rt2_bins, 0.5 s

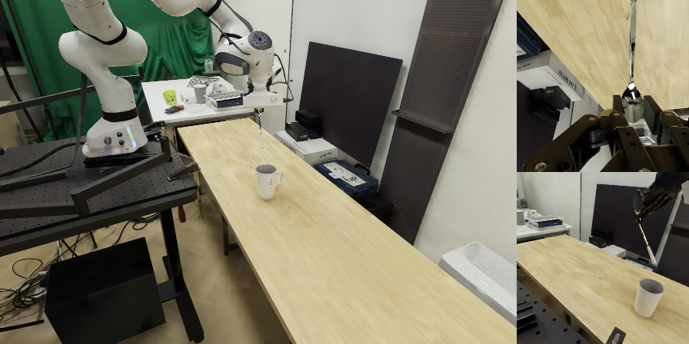R 485 -153 343, 29 56 -78, -90 43 -3, 23. Camera -55 -1130 685, 42 76 -49, 88 -48 0

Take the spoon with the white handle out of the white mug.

0 122 145 87 103 140 128 255
